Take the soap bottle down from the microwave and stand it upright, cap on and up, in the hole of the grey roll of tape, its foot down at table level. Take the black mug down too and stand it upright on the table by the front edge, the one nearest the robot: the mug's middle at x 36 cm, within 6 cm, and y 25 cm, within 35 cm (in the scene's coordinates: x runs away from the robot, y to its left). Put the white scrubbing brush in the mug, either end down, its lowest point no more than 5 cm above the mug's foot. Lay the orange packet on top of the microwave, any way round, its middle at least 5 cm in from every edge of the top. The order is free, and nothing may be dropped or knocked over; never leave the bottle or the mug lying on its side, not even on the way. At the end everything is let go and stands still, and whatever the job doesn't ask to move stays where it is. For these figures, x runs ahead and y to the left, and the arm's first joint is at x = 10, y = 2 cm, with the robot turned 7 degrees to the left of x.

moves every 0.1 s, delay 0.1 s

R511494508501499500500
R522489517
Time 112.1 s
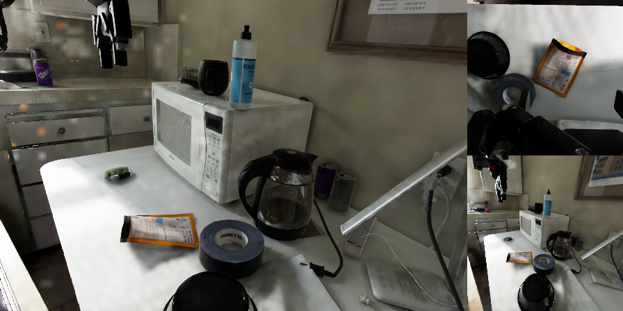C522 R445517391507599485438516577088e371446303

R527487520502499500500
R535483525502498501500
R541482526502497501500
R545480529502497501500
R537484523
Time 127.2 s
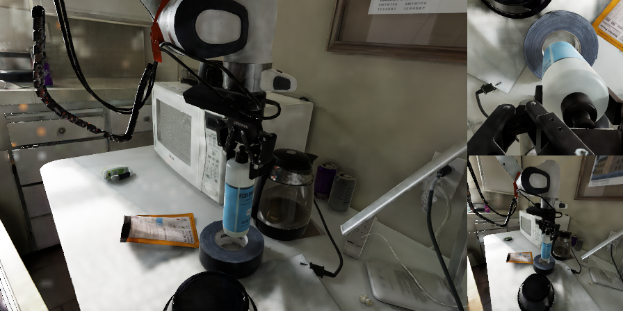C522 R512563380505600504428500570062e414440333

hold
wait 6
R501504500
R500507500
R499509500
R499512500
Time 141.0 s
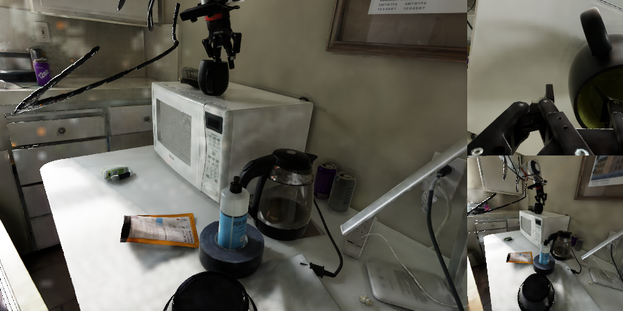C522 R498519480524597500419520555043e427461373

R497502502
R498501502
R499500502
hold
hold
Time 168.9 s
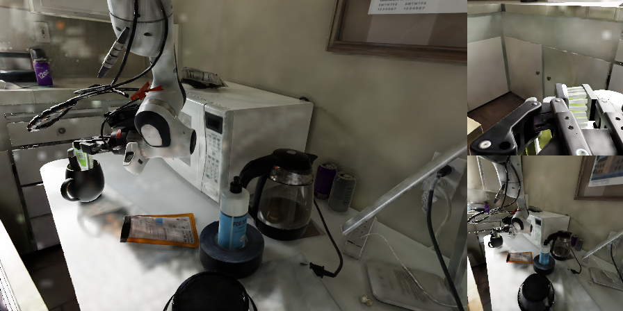C522 R393576438403515517518504598024e448466360

R502519497504498497490
R503519498503498496490
R502518498503498496490
R502517498504498496490
R502517498504498496490
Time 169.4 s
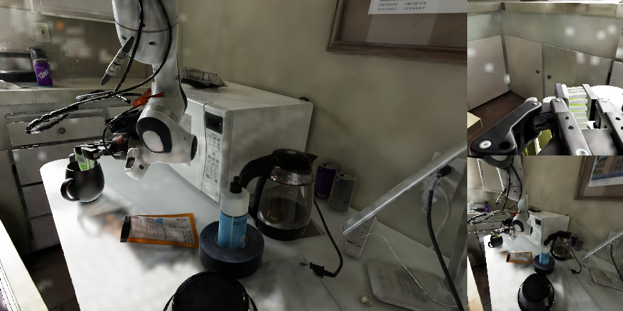C522 R394580438402514517517504598024e450469362

R502518498504499496490
R502519498504499497490
R502519497504498497490
R502519497504498497490
R502519498504498496490
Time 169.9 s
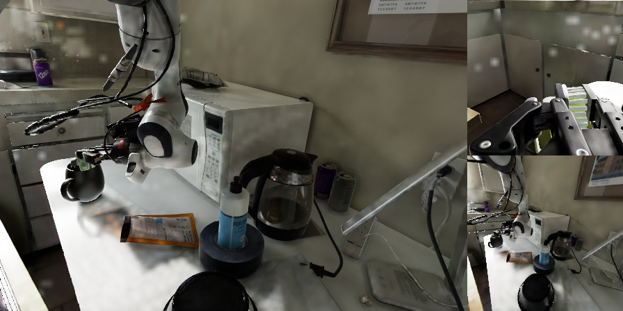C522 R395583437402514517518504598024e451472363

R502516498504498496490
R501512498504498496490
R501510498503498496490
R500509498503498496490
R500508498503498496490
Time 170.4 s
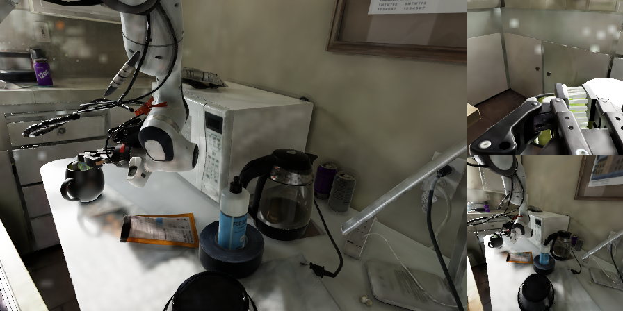C522 R395585438402514517518504598024e452474364

R500508497503498496490
R500506498503499497490
R500504499502499498490
R499502499
hold
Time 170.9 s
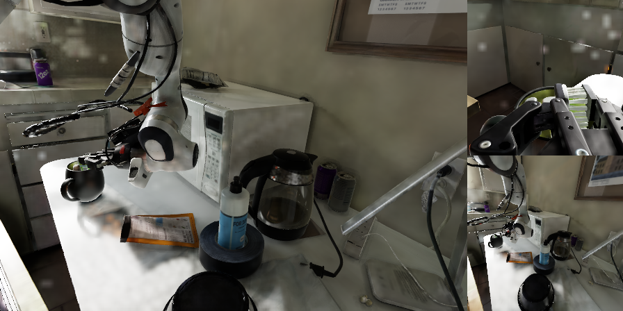C522 R395588437403517516516501599024e452474364

hold
hold
hold
R499499500500501501514
R499499500500501501515
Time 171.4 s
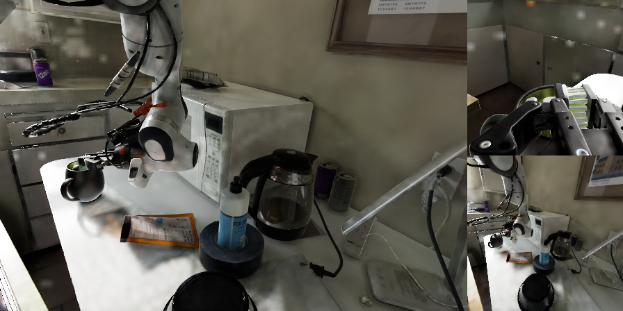C522 R395588437403517515516501599024e452474364

R500499500500501500515
R500499500500501500508
hold
hold
hold
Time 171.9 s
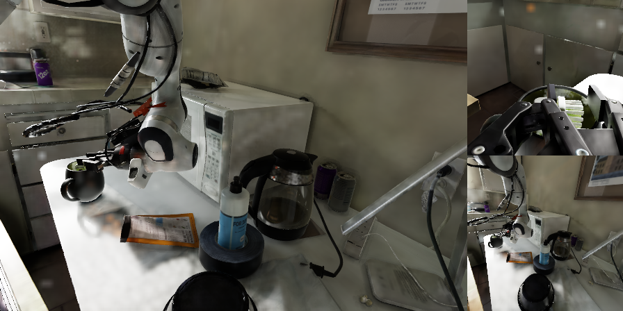C522 R395588437403517515516501599039e452474364

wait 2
R501498500
hold
R504481497501500499500
R507464494502501497500
R517464483505501493500
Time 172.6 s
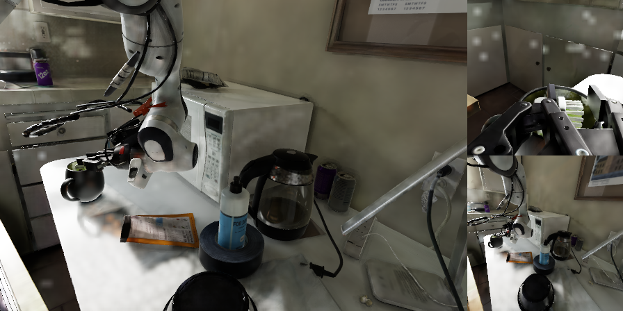C522 R395587437403517516517500599039e452472362

R526469471507501489500
R532477463508502486500
R524483468506501490500
R524489466506501489500
R526494465507501488500
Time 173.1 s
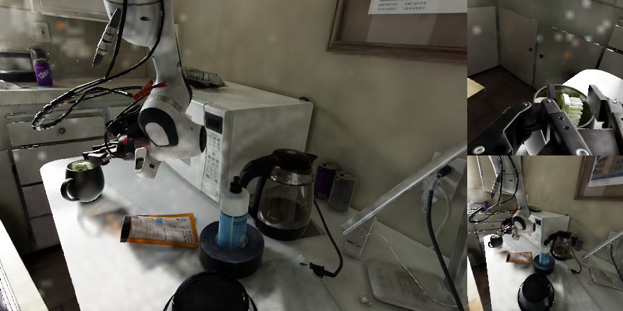C522 R405579430406528522519489598039e445460354

R530496462508501486500
R525497469506501488500
R527497468506501487500
R528499466507500485500
R531500463508500484500
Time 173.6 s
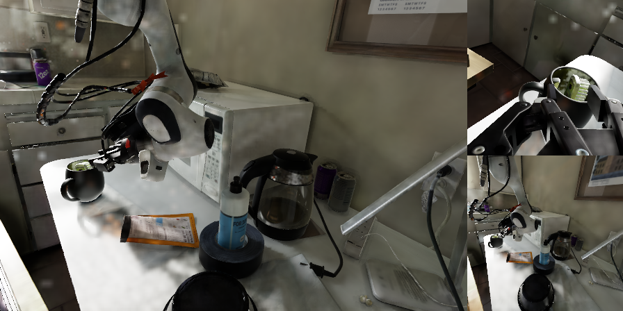C522 R415579419412537528521477595039e437452347

R533501459509501482500
R534501458510501481500
R529501461509501482500
R528501461509501482500
R528503462510501481500
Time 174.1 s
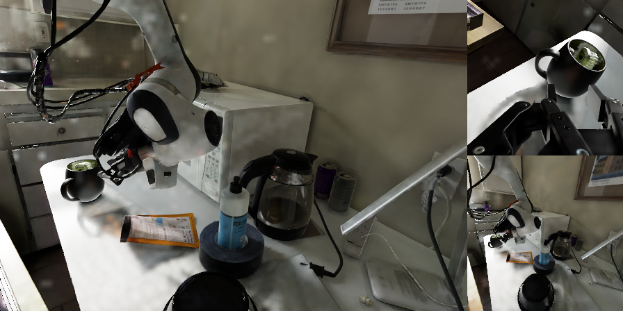C522 R427581407422550537519462590039e428446341

R523502468509501483500
R524503468510502482500
R525504468511502481500
R521502475510502484500
R522503473511503483500
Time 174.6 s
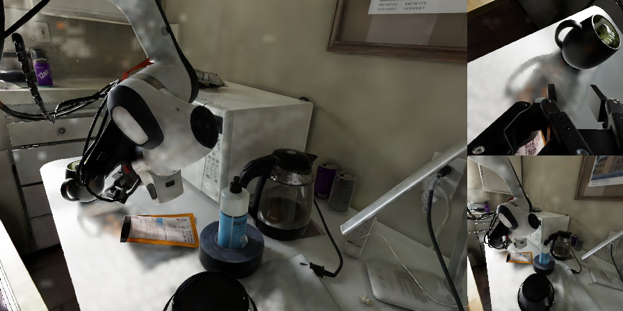C522 R436584394436561546511448585039e420443336

R524505471512503481500
R519503478510503485500
R521504475511503484500
R523506474513503481500
R519504480510502485500
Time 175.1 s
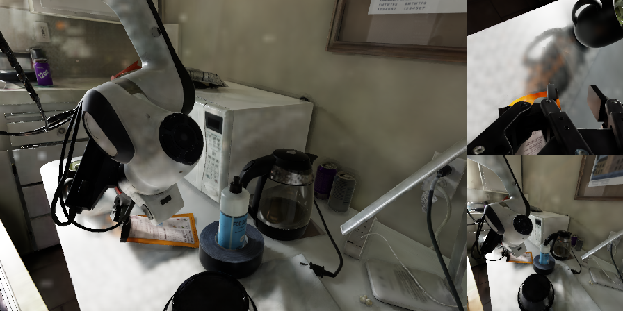C522 R443588384451566556502436577039e416441333

R518504479510503485500
R518504481510503485500
R518504482510502485500
R515502486508502489500
R514502488507501491500
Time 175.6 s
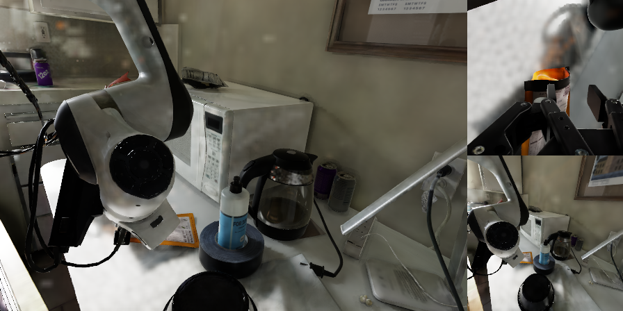C522 R448591375465567565492428569039e417441330

R513503491506501492500
R513504492506501492500
R512504493505501493500
R511505493505501494500
R511505493505501494500
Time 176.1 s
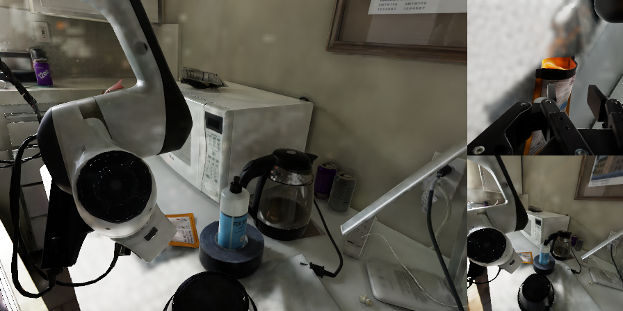C522 R451592371473566570486425565039e418441329

R511505493505501494500
R511505494504501495500
R509503496503501497500
R508502498502501498500
R507501500
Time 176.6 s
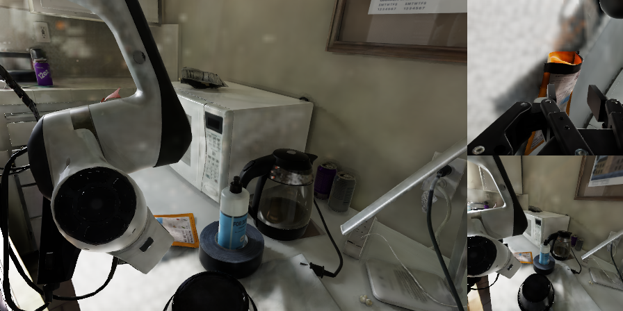C522 R453593369477565572483424563039e420442327

R507501501
R507501501
R506501501
R506501501
R505501501
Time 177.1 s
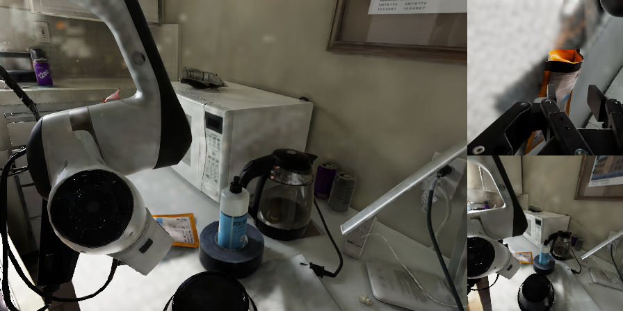C522 R453594369478565573482424562039e420442327

R504500502
R502500502
R501500502
R500499502
R499499502
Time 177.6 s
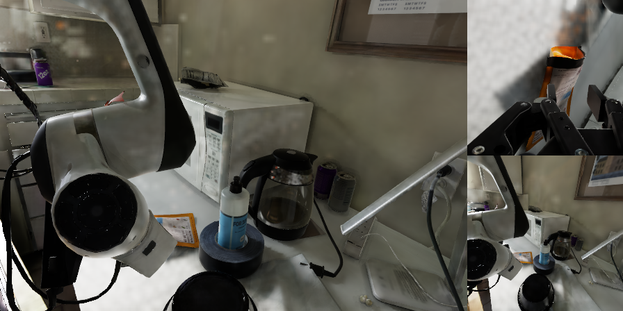C522 R455594369478565573482424562039e421442327

hold
hold
hold
hold
R499499500500500500526
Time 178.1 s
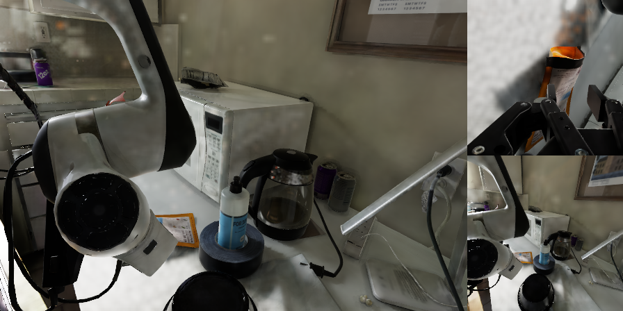C522 R455594369478565573482424562039e422442327

R499499500500500500526
R499499500500500500523
R499499500500500500514
R499499500500500500505
hold
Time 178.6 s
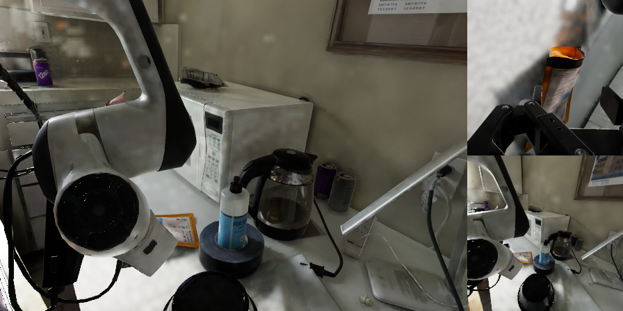C522 R455594369478565573482424562065e422442327

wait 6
R496510509
R492521517
R490528520500500500500
R489533520
R490533518
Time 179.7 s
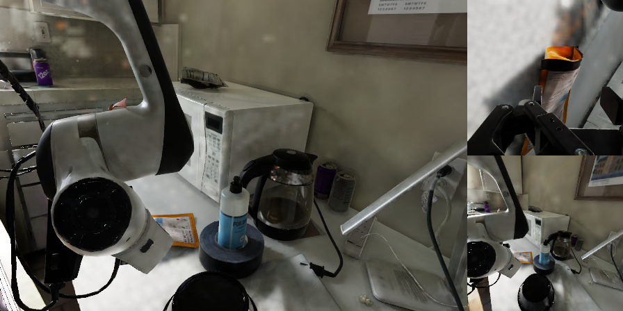C522 R453596374480563575483422561065e425443328

R494530516
R498526514
R500523512
R501521510
R501519508
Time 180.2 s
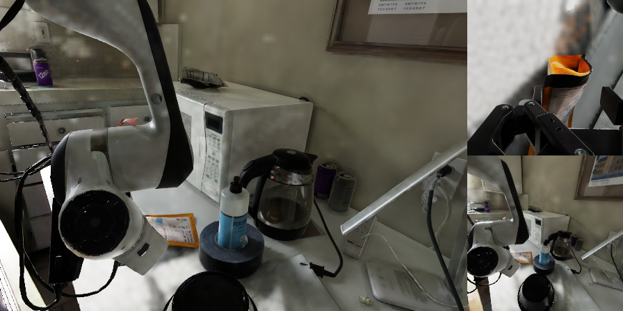C522 R450603379479563575483422561065e433447331

R500518508
R500517508
R500517508
R500515506
R501514503
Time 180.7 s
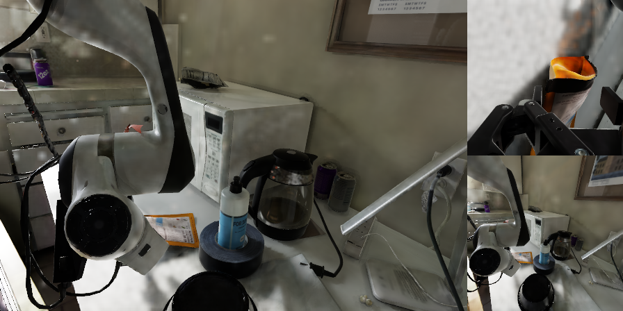C522 R449606382479563575483422561065e437449332

R501512502
R502511501
R502510501
R501510501
R501508501
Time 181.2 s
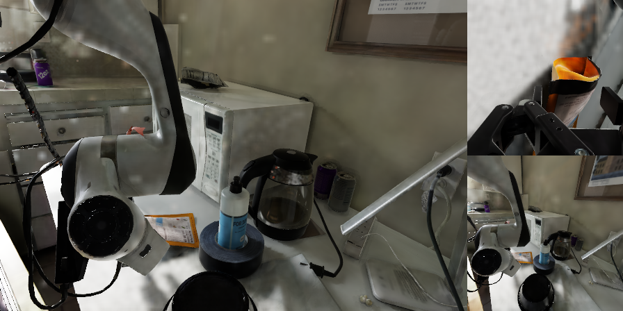C522 R449607382479563574483423561065e438450332

R500506501
R501504500
hold
hold
hold
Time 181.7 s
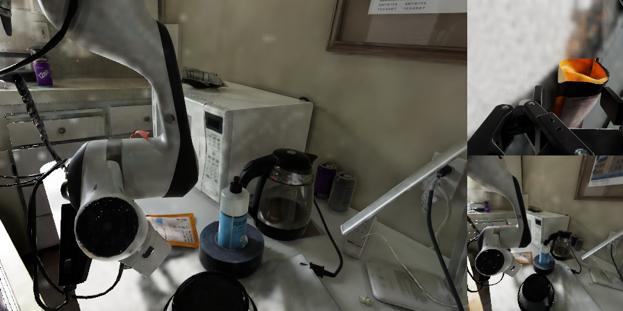C522 R449609383478564573482423562065e441452333

R500498499
R500498499
R500498499
R500498499
R500498499
R500498499
R500498499
R500498499
R499498500
R499498500
R499498500
R499498500
R499498500
R499498500
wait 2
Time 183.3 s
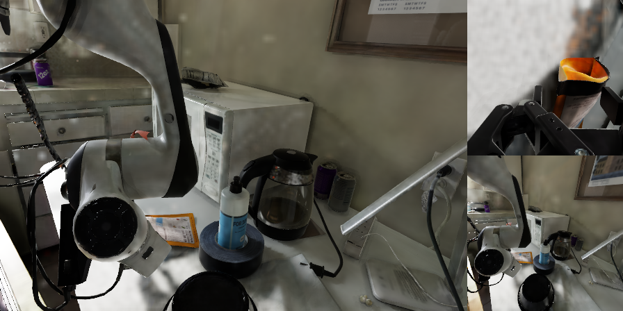C522 R449609382478564573482424562065e440451332

hold
hold
hold
R500500501500501500460
R500500501500501500460
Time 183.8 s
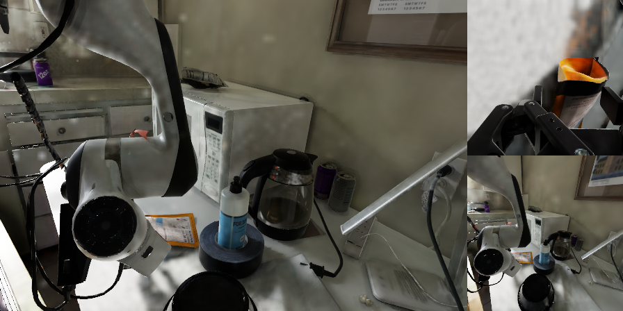C522 R449609382478565573482424562063e440451332

R500500501500501500460
R500500501500501500460
R498503499499500501460
R495506497498499501467
R493510494497499502476
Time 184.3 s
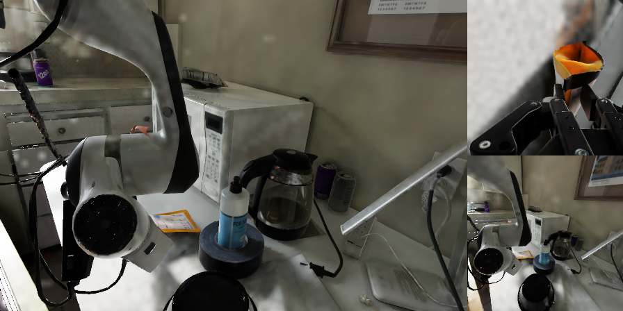C522 R451606384480562576482422560025e438450332

R491513492496499502483
R491513492496499502486
R491513492496499502487
R491513492496499502488
R491513492496499502488
R491513492496499502490
R491513492496499502490
R491513492496499502490
R491513492496499502490
R491495492496499502490
R491477492496499502490
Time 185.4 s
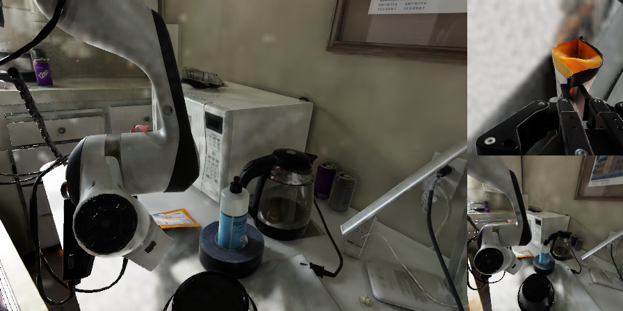C522 R451605385481562576482421559013e436449332

R493455491496498503490
R497436491497497502490
R503422493498497502492
R507414493500496502493
R509413492501495503494
